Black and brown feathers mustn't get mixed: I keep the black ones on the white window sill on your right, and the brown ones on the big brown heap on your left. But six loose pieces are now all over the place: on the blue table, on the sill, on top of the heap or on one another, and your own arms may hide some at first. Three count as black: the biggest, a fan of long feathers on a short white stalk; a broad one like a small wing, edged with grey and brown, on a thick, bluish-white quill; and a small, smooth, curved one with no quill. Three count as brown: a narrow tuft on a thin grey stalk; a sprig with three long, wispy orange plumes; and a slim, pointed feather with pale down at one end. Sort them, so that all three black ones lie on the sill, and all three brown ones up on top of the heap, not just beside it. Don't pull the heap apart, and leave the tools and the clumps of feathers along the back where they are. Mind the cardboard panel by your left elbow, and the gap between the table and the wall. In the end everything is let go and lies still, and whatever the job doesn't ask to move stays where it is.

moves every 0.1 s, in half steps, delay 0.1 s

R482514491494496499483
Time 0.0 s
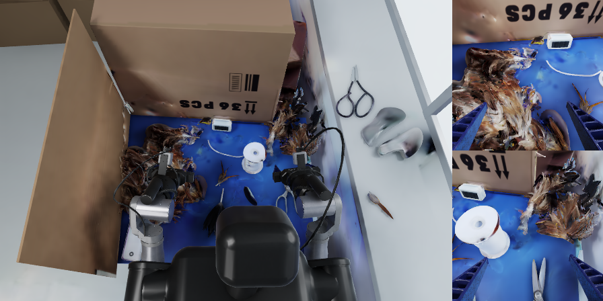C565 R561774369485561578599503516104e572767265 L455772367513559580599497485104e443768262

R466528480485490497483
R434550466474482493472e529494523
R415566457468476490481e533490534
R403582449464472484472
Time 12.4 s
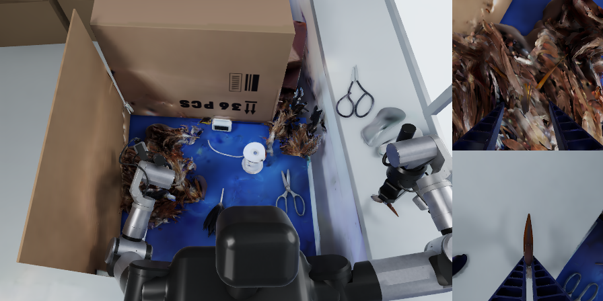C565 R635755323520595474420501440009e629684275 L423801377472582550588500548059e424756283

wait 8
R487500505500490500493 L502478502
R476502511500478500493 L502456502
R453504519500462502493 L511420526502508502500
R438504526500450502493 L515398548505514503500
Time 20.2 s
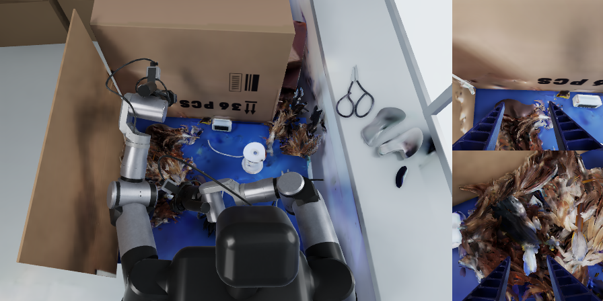C565 R444798345433568530540500591044e550722321 L442743425501571571600500499059e433719319

R502514500
R500514500
R500514500
R500514500
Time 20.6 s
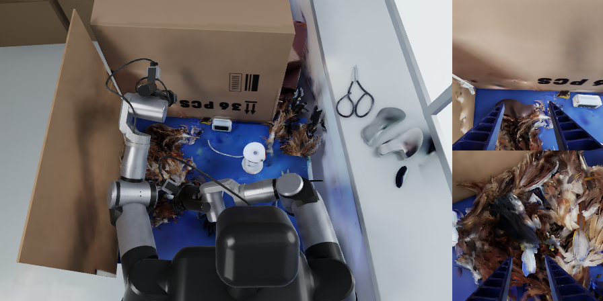C565 R444800345433568529540500591043e550723321 L442743425501571571600500499059e433719319

R502514498
R500514498500498500500
R500514500
R500514500
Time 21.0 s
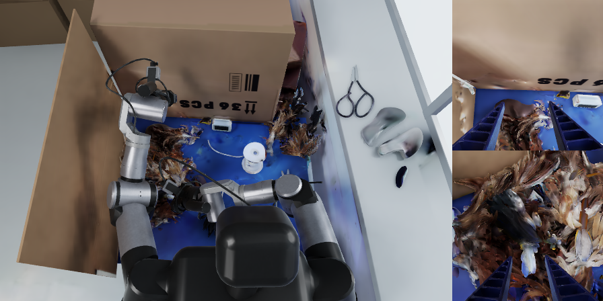C565 R444803345433568529540500592043e550725320 L442743425501571571600500499059e433719319

R502512500498498500500
R500514498
R502514500
R502516500500498500500
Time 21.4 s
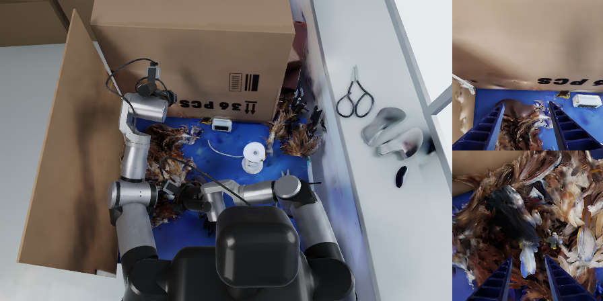C565 R444805345433568528539501592043e549726320 L442743425501571571600500499059e433719319

R500512498
R502514500
R499514496
R502516498500498500500
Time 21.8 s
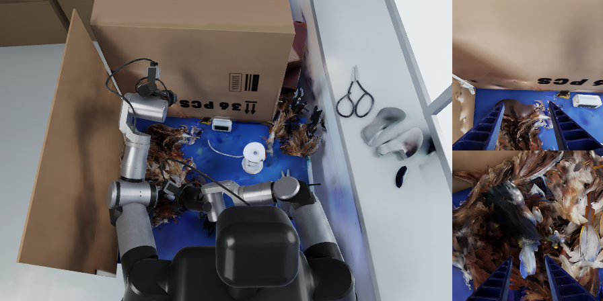C565 R444807345432568528539501592043e549727319 L442743425501571571600500499059e433719319

R500512498
R502512500
R500512498
R502514498
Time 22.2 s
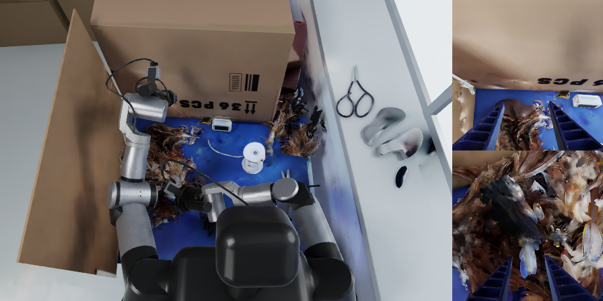C565 R444809346432568527538501592043e548728319 L442743425501571571600500499059e433719319

R500500500
R500500500
hold
R502504498
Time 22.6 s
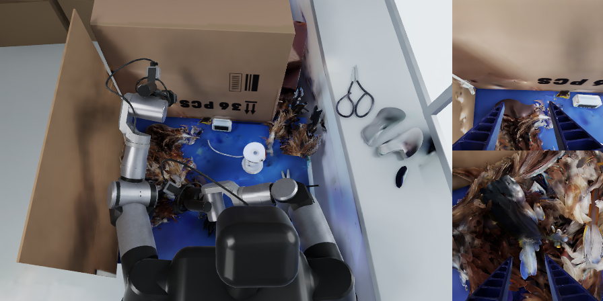C565 R443809346432568527538501593043e548728319 L442743425501571571600500499059e433719319

R502504498500500500489
R502502498500500500489
R502502500500500500462
R502502500500500500467
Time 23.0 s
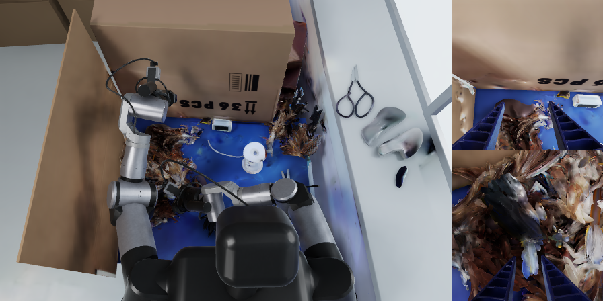C565 R443809345431568527538501593020e548728318 L442743425501571571600500499059e433719319

R502502500500500500480
hold
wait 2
R500474502
R500448502
